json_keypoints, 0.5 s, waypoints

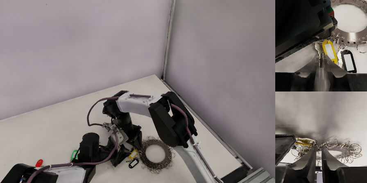R 343 -188 22, -18 -12 -98, 55 -83 0, 11. L 338 -139 23, 9 -94 -33, -99 -11 2, 6. Camera -33 0 714, 67 -33 -66, -44 -90 0
{"right": {"points": [364.7, -173.8, 139.4, 334.4, -174.7, 22.2, 351.6, -200.8, 22.1]}, "left": {"points": [327.1, -25.7, 62.3, 325.4, -139.9, 23.2, 351.5, -137.1, 22.7]}}

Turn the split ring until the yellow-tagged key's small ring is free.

{"right": {"points": [362.1, -167.4, 143.8, 333.9, -168.3, 26.1, 350.9, -193.7, 26.2]}, "left": {"points": [325.2, -22.9, 62.3, 326.5, -136.7, 23.1, 346.4, -134.6, 22.7]}}
